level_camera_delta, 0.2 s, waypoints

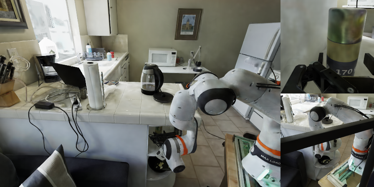R 153 713 821, -18 12 98, 98 -1 18, 77. Camera 1045, 1 42 91, 100 -1 0

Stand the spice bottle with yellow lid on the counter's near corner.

R495502499501500500460
